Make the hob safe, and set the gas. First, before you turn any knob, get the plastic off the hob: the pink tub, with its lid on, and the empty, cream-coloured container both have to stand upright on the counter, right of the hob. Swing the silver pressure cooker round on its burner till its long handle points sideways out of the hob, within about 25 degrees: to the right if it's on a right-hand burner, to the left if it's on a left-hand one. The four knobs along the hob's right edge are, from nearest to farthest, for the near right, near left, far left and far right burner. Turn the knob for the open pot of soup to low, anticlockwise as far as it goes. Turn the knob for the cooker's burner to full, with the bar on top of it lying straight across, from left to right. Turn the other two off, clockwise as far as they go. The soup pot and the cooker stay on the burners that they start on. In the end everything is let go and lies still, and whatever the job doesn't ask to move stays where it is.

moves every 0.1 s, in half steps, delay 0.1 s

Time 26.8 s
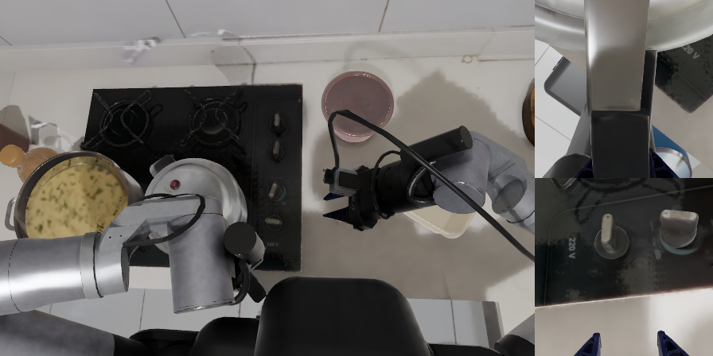C574 R510693283427569495507515599035e611651249 L472675252497600499574503567028e411587240

L551500547500458498494
L543500548500460500494
L530500537500470500494
L519498526500480500504
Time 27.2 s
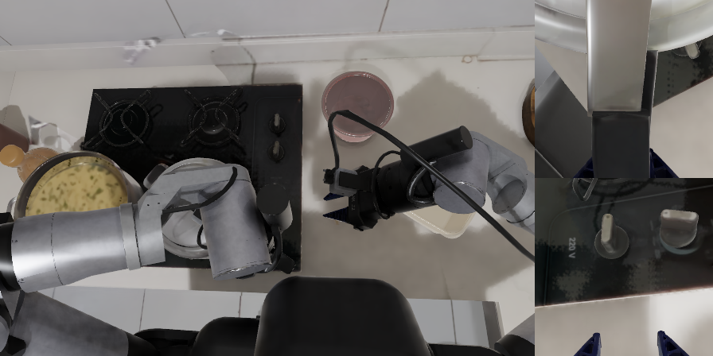C574 R510693283427569495507515599035e611651248 L481675261498600498552502585028e421584244

L509498511500490498500
L504498504
hold
hold
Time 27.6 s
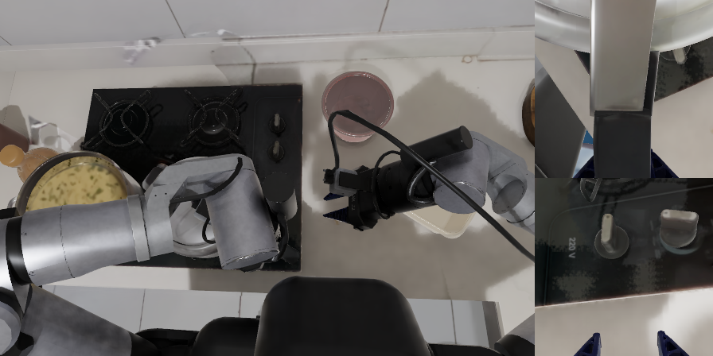C574 R510693283427569495507515599035e611651248 L483675263498600498546502589027e424583245

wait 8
L507500509500494500500
L512500517500488500500
L516500539500478500500
L519500554500468500500
L516502563500464502500
